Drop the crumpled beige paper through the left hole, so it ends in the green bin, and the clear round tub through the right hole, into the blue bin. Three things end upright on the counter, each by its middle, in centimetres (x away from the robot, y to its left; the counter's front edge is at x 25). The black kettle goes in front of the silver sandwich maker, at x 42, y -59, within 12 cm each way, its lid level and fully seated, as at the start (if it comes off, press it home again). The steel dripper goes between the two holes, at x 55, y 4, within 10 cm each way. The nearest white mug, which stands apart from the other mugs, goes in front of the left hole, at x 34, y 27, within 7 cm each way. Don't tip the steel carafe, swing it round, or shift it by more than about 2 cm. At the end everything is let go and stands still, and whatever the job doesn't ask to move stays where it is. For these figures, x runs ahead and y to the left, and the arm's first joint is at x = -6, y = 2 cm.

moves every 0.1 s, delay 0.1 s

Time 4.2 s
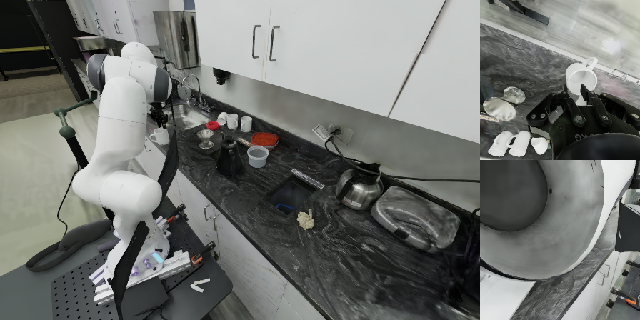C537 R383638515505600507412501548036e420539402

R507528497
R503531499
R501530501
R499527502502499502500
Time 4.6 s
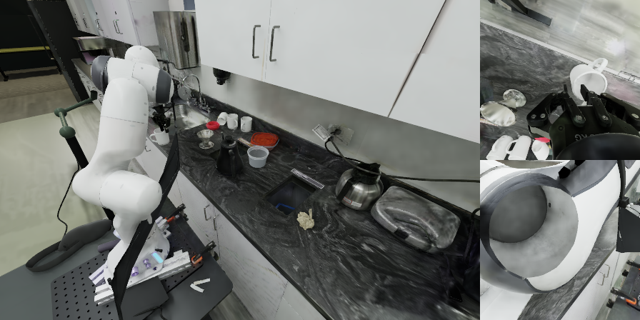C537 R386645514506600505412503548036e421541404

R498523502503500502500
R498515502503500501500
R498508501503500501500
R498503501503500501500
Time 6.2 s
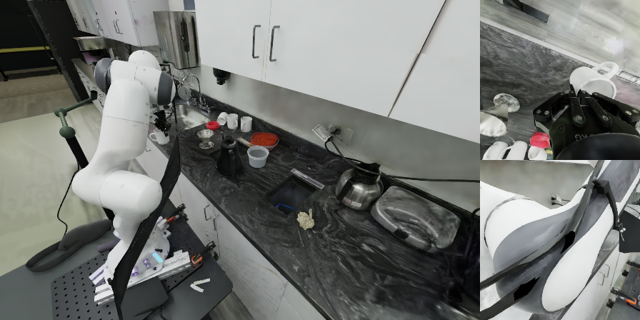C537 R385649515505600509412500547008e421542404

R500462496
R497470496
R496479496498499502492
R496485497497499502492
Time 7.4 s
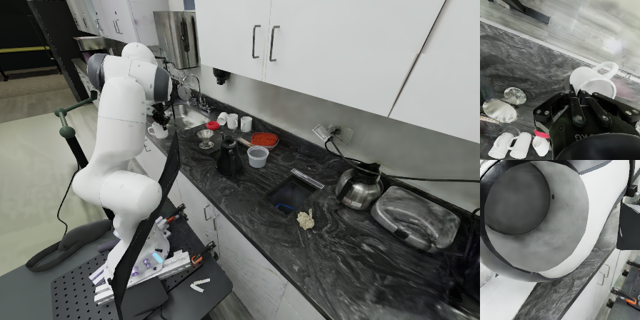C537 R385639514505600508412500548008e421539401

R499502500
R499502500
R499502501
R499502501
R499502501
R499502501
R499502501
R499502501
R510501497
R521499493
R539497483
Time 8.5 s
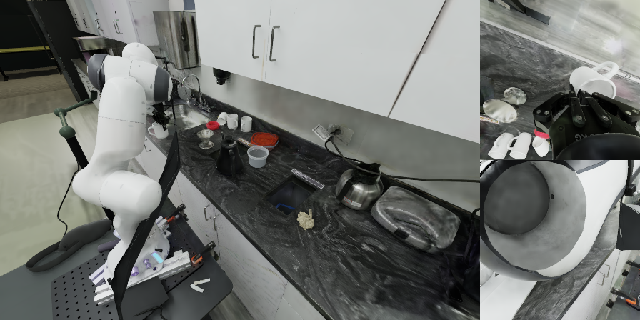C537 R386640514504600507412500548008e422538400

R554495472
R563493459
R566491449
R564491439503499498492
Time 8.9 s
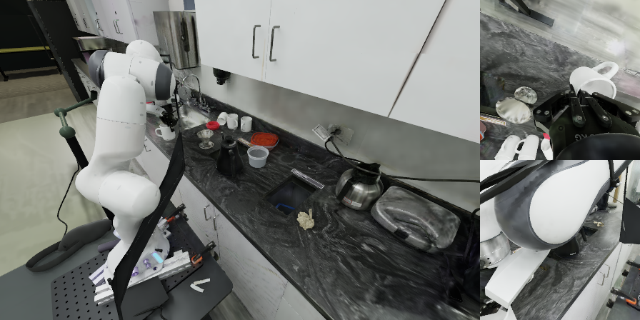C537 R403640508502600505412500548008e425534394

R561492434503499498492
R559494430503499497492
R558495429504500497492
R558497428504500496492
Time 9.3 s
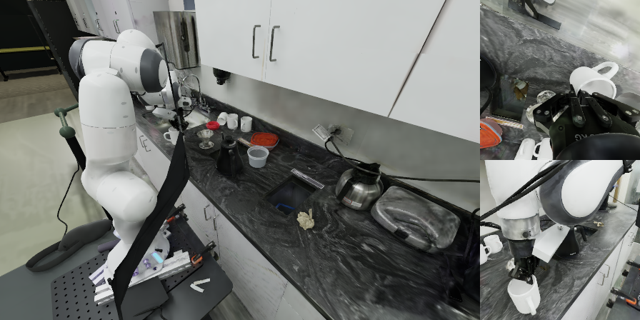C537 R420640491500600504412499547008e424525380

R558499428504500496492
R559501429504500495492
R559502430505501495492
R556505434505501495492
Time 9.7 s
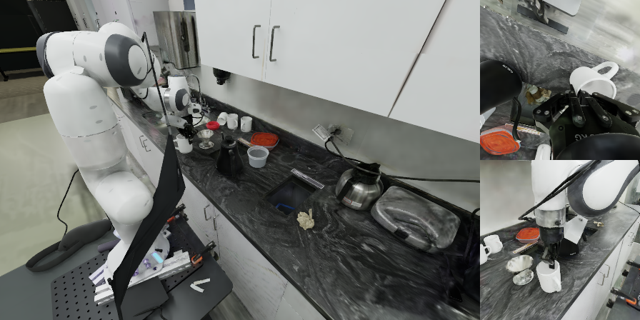C537 R436642472500600503412499547008e419520367

R554507437505500496492
R544509448504500496492
R536509458504500496492
R524509473504500496492
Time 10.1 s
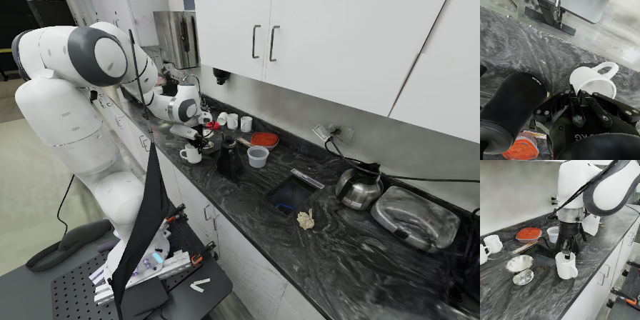C537 R450646456501600504412499547008e415518359

R515509484504500497492
R509509492504500497492
R506510496504500497492
R506506499504500497492
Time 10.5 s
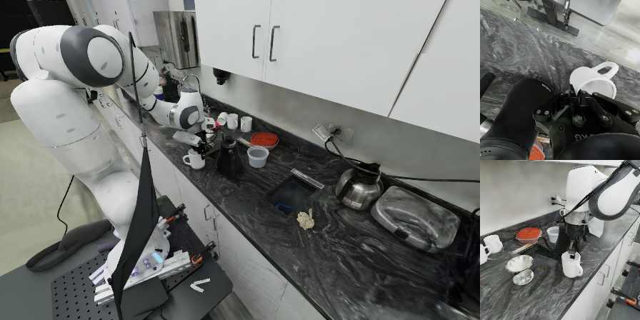C537 R452650452502600505412499548008e414518358

R506504500503500498492
R506501501503500498492
R506500502503500498492
R506499502503500498522
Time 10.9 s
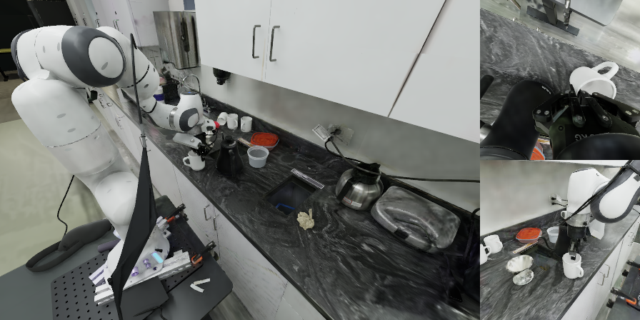C537 R452651452502600505412499548008e415518358

R506500502503500498522
R505500501502499498521
R503501498501499499512
R502502496
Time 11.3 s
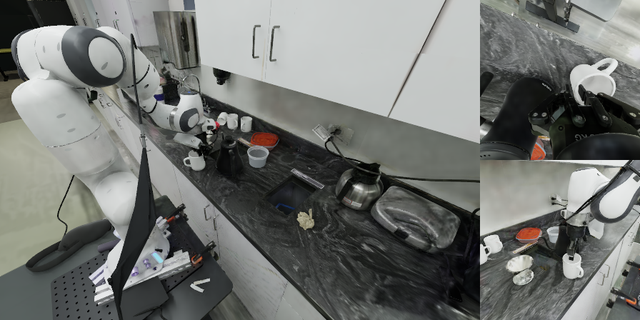C537 R453650453503600508412499548030e415518358

R501502496
R500501497
hold
hold
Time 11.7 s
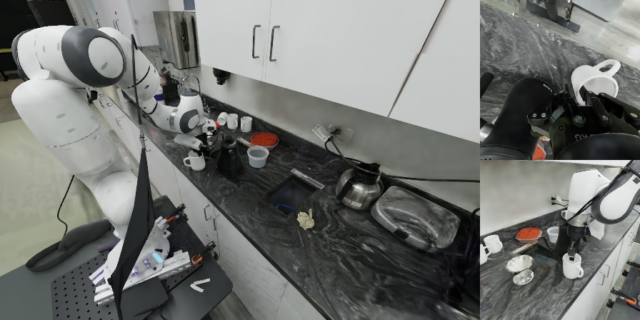C537 R454651452503600508412499547030e415518358

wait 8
R499490499
R498480499
R498469497
R496461495
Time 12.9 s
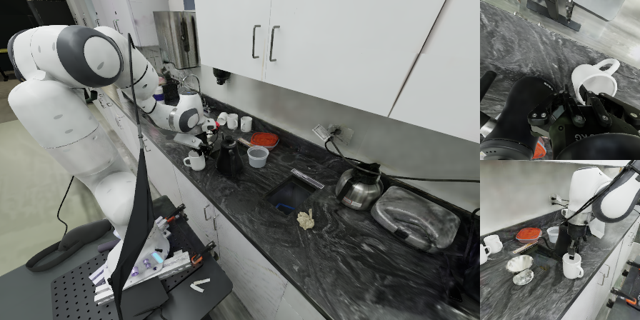C537 R454648452505600509412500547030e412518355

R498454489500496500500
R499451484502491500500
R508447475505484500540
R515444466507478500540
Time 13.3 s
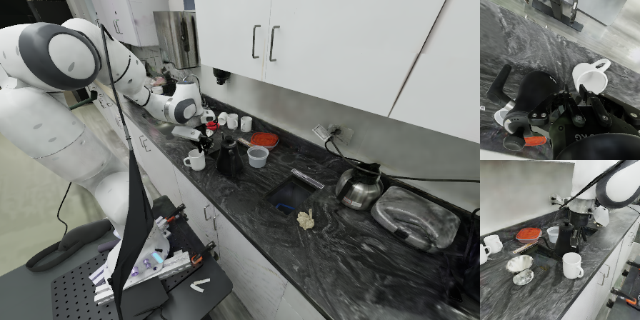C537 R456635449507599511408502539033e405518345

R528448462509474500540
R537452463510472500540
R548465473511472501538
R555477484510471502529
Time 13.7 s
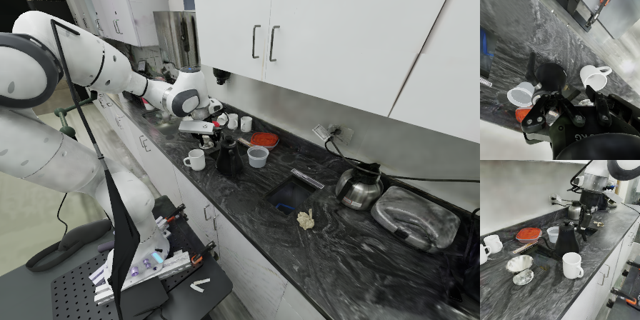C537 R469619439506597522401503514067e401520333

R554492499509473503521
R553501513508475504512
R543506522506480504500
R536510526504484503500
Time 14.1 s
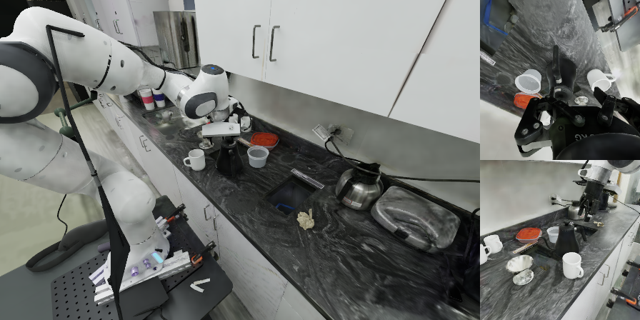C537 R484616436498595533401502488088e407519331

R524509523501490503500
R515507519500495502500
R509504514500498502500
R506501511
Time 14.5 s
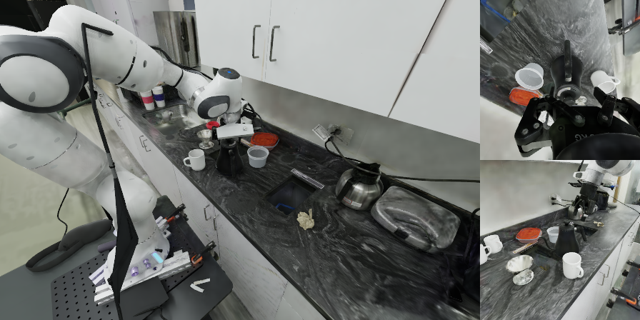C537 R489619439495594533402502480088e413518336

R505500509
R505500509
R505501507
R504502505
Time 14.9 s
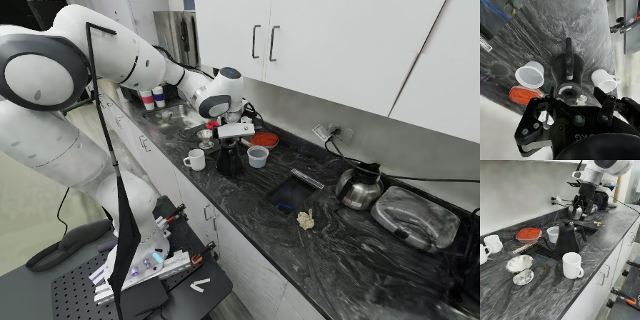C537 R490618441494594534402501480088e414518338

R502502503
hold
hold
R498499498
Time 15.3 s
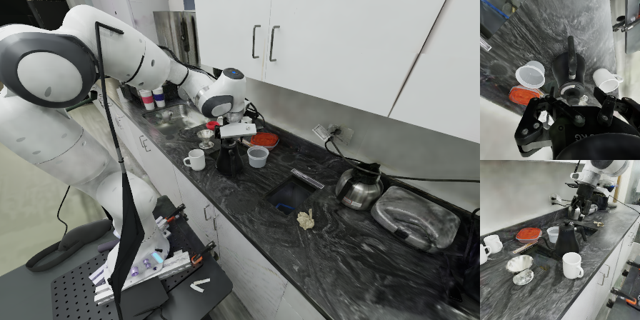C537 R491619442493594533402500480088e416517340

R498499498
R498499498
R498499498
R498499498
R498499498
R498499498
R498499498
R497507502
R496516506
R496527508
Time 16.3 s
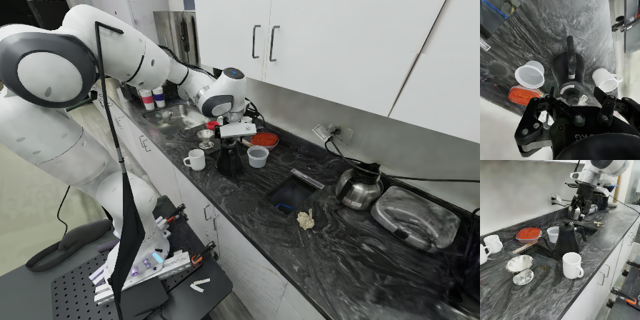C537 R490619442492594533402499480088e416517340

R498537511
R502537513
R504534515
R505525517
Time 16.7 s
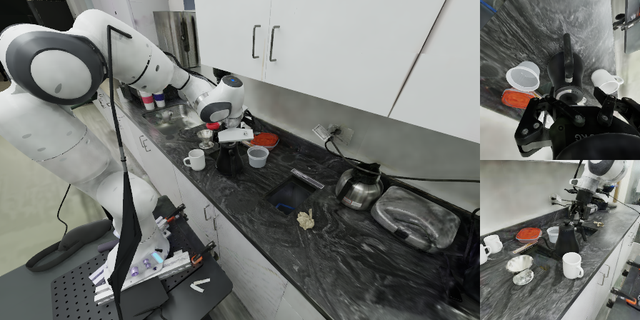C537 R487627444491594533402498479088e418517343

R504517519
R504511521
R504508522
R506506519
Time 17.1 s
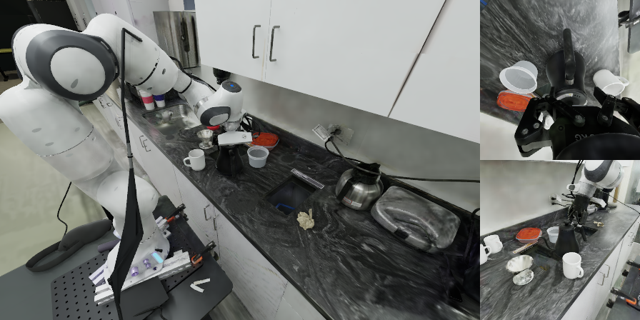C537 R486630447491594533402498479088e420517347

R506506515
R506507512
R505507511
R505507510
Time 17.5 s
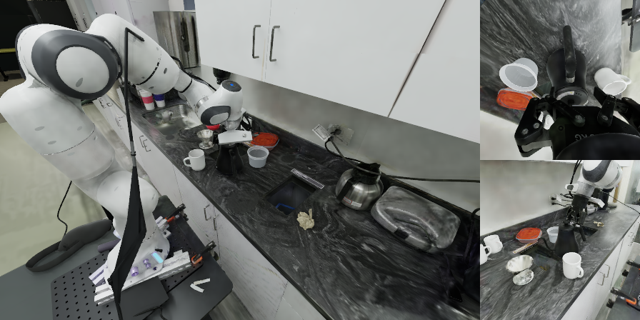C537 R486630449491594533402499478088e420517348

R505507510
R505506508
R504505506
R503502503500501500460
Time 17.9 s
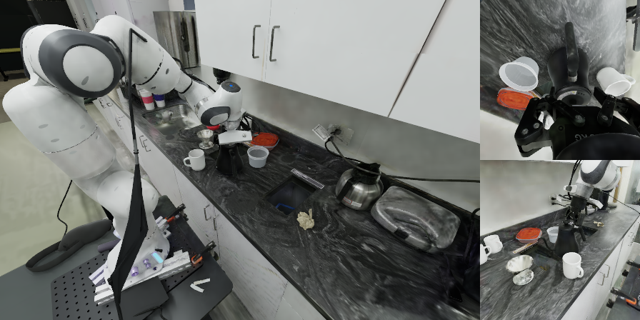C537 R487632451493594533402500479088e421517350

R502499501500501500460
R501498499500500500460
R501495497500500500460
R501495497500500500460
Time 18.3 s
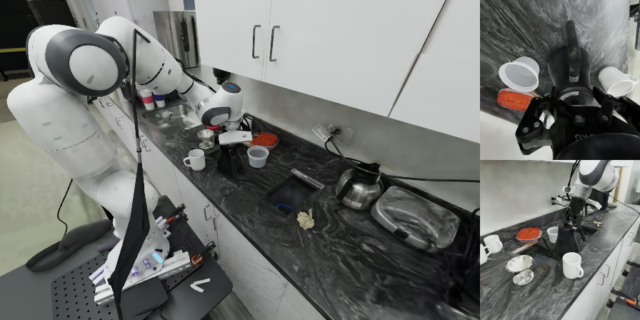C537 R488633452493594533402500480084e422518351

R501495497500500500460
R501487497
R501480497
R501470497
R500460497
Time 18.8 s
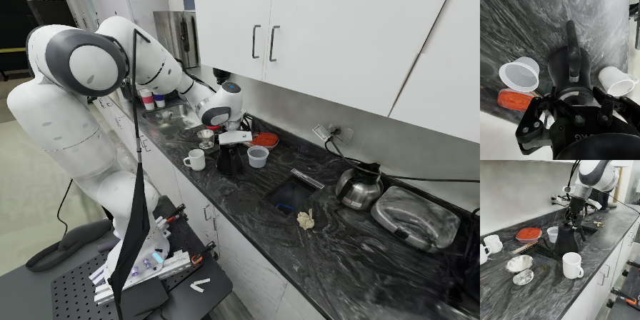C537 R488632452493594533402499481084e422518351

R500457496
R499457494
R498465492
R498473491
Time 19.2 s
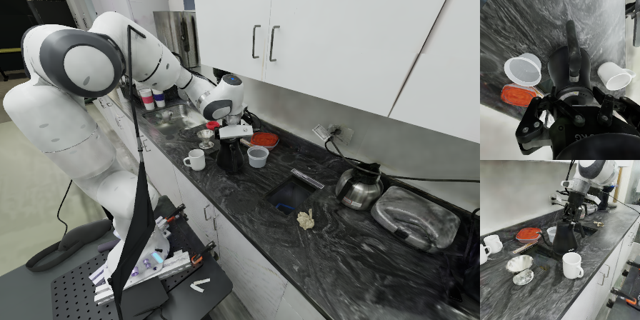C537 R488625453493594533402499481084e421517349

R497480491
R498483491
R498484491
R498484491
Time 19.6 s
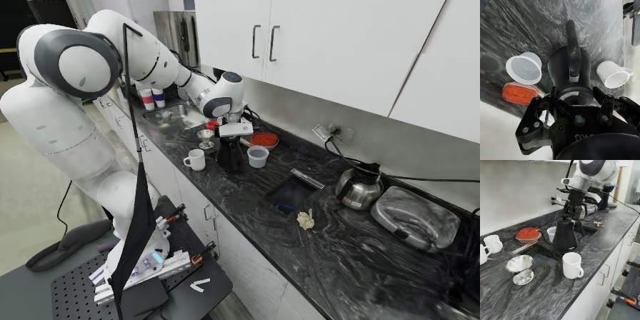C537 R488624453493594533402499480084e420517348

R498484492
R498487495
R498492497
R499498499
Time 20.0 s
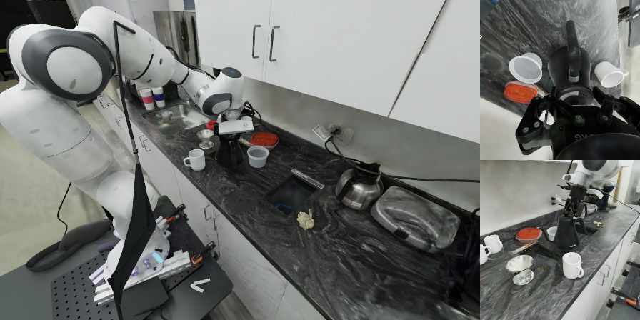C537 R488619451493594533402500480084e418517345

R499503500
R500506500
R500506500
R501505501
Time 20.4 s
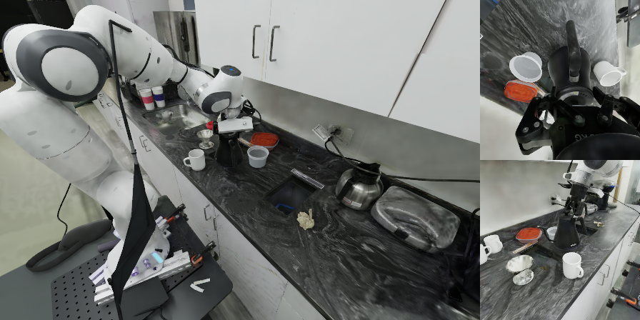C537 R487619451493594533402500480084e418517344

R502503501
R502502502
R502502502
R502501502
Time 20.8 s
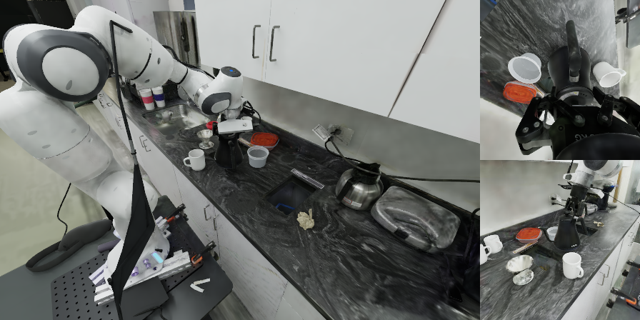C537 R487620450492594533402499480084e418517345

R502500503
R503500503
R503499503
R502499503
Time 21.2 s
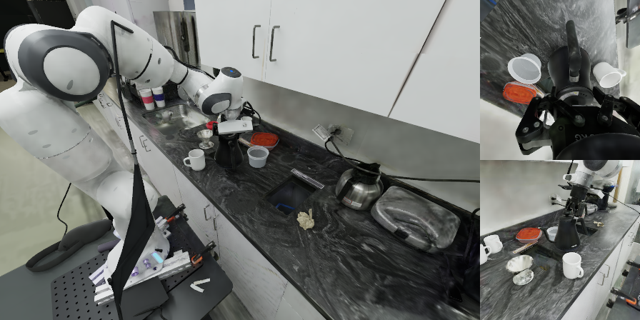C537 R487620450493594533402499480084e418517345

R501499502
R501499502
hold
hold
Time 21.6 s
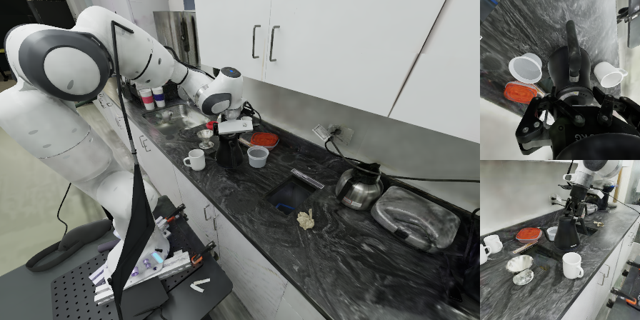C537 R488620451493594533402500480084e418517345

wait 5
R502498490
R506496480500502500490
R512492462500503500490
R517488444500505500490
R521484428500505500490
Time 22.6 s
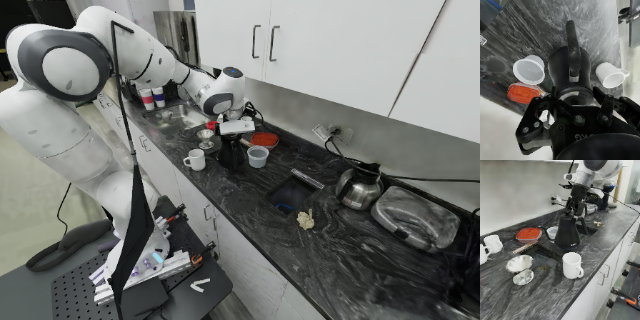C537 R493619446495594533401501484084e417517343

R520482419501504501490
R521482418501504501490
R521484420501504501490
R522486424500504501490
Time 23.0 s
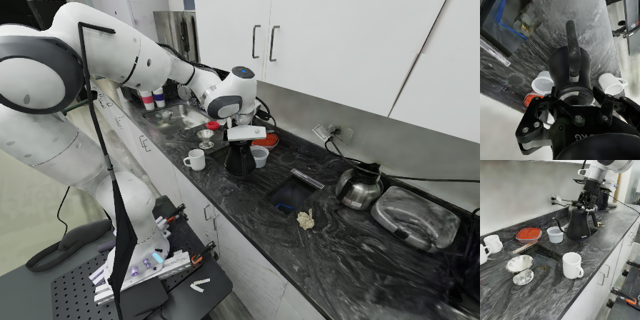C537 R504614425498594534400501491084e413518335

R524488428500504502490
R527490431500504502490
R531490433500504502490
R535490435500503502490
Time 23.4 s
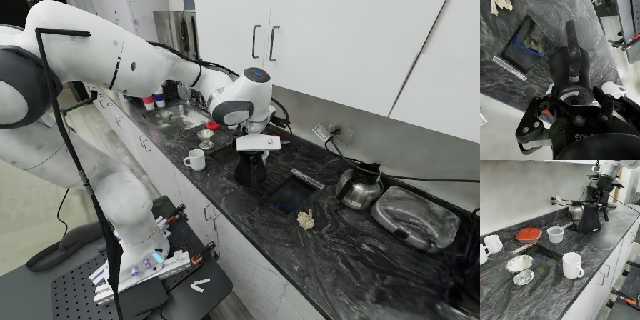C537 R515612404500594534400501498084e411519331

R538490437500503502490
R541492438499503502490
R544495440499504502490
R547497441498504502490
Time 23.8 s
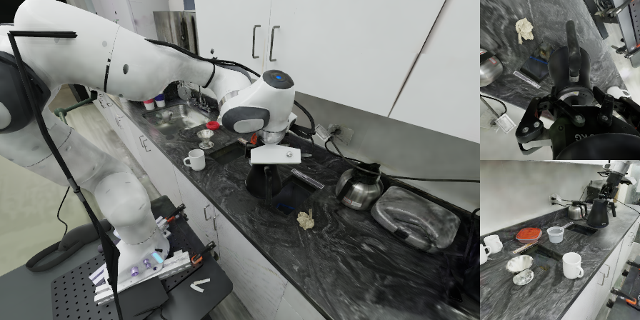C537 R528609386504593535400502504084e414519330

R548499442498503503490
R550500444499503503490
R551501446500504503490
R553503448500504503490
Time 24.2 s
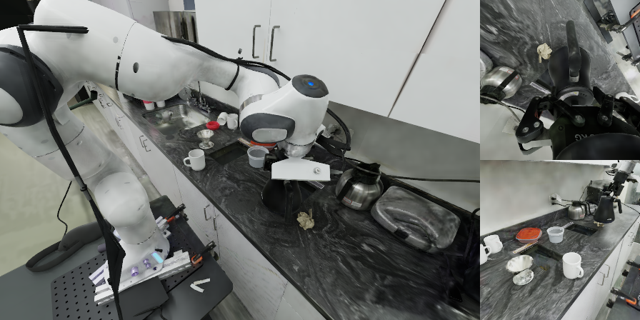C537 R543609367506594534401503510084e422518335

R554504448500504503490
R556506449500504503490
R557508449500504503490
R559511450500504503490
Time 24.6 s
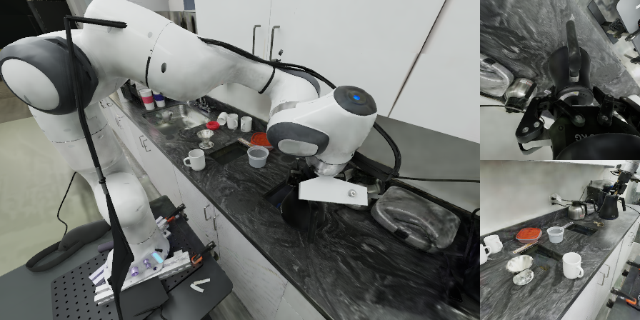C537 R558610351508594534402502517084e437521344

R560513450500504503490
R560516450500504503490
R561519450500503503490
R561522452500503503490
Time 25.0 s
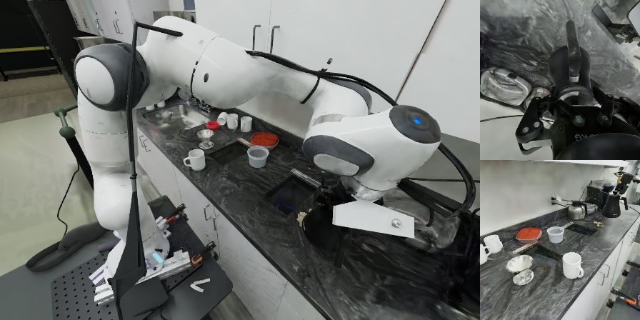C537 R575614336510594532403502524084e456529351

R561524453501503502490
R557526457501503502490
R554527460502503502490
R543524469502502502490
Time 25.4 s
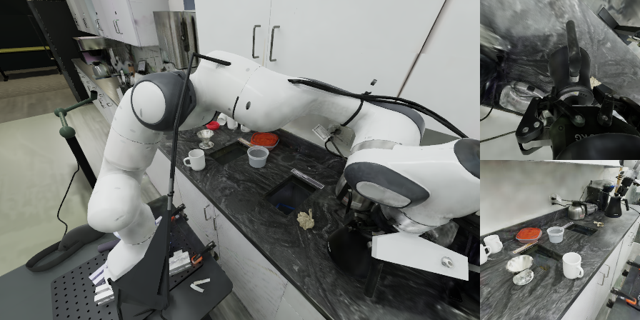C537 R591622322511595530404502529084e473542349

R535521477503502502490
R522516486503501502490
R514512494503501502490
R506509499503501502490
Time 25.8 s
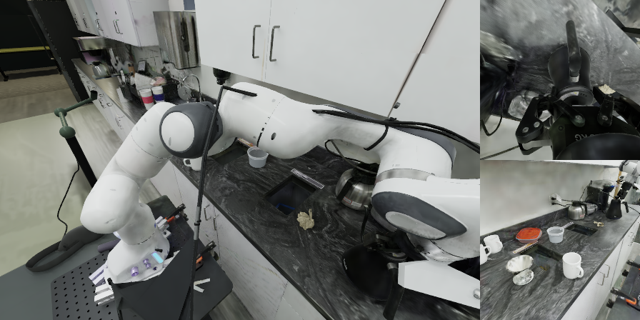C537 R600629315511595530405502530084e483553345

R502508502504501502490
R499504502504501501490
R498501501504501501490
R498498500504501501490
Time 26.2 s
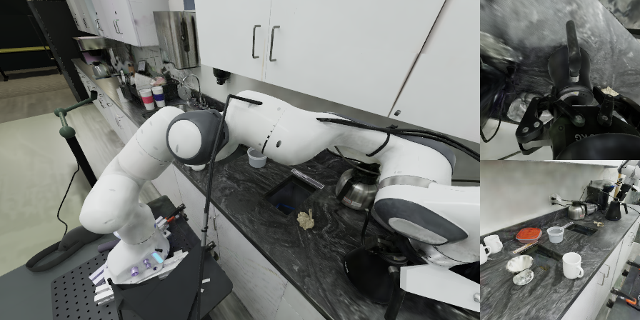C537 R601632316511595529405501530084e484555344

R498497500504501501490
R498497500504501501490
R497497500504501501490
R497498500503501501514
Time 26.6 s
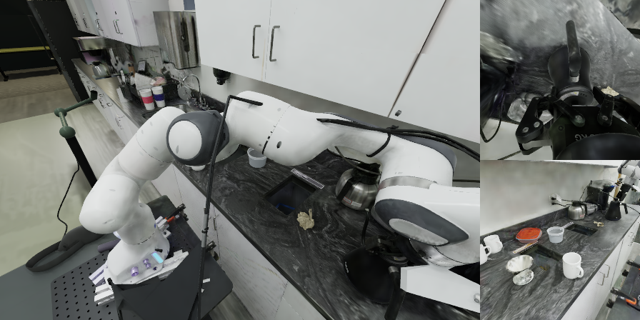C537 R601632316511595531405501530084e484556344

R497499500
R498500501
R498501502
R496506502
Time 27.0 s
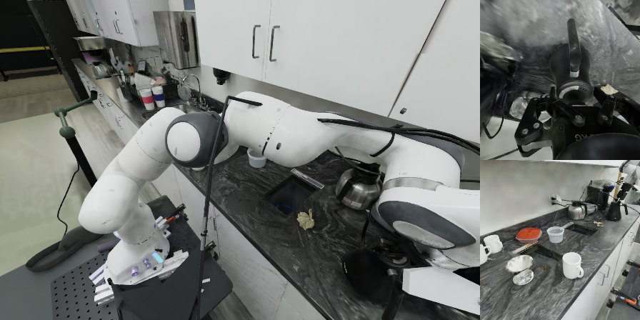C537 R602630315511594532405501531088e484556343

R496508501
R496508501
R496508500
R497507499
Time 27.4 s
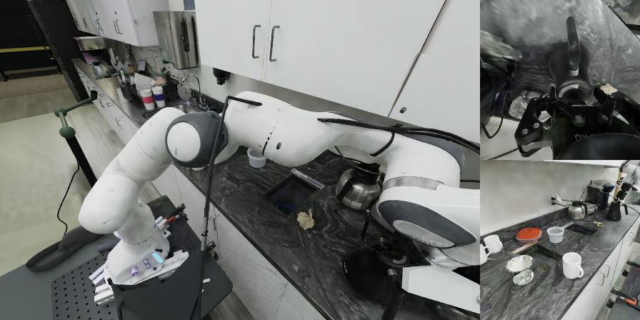C537 R601630316511594533405500531088e485556343

R498504499
R500502499
hold
hold
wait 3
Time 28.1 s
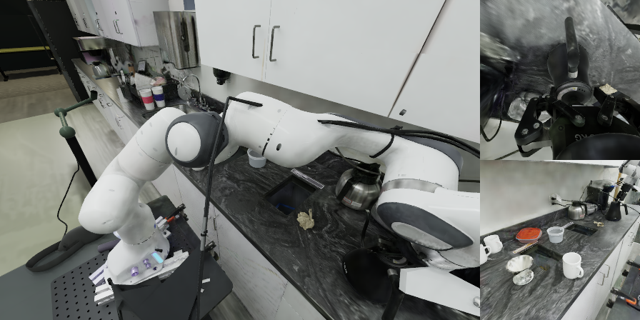C537 R601631316510594533405499531088e485556343

R500501498
R499500498
R499499498
R499499498
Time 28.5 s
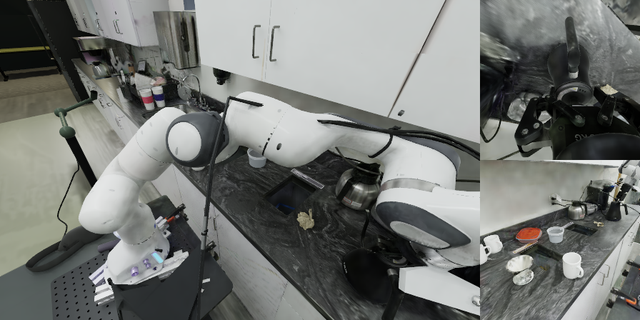C537 R601632316510594532405500531088e485556343

R499498498
R500498498
R500498499
hold
hold
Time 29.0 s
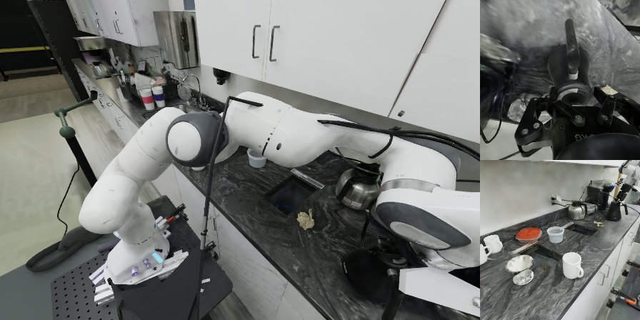C537 R601632315510594532405500531088e484555343

hold
R498489495
R497480490
R494470484
R492464481
R488459486502501501500
R486457491503503502500
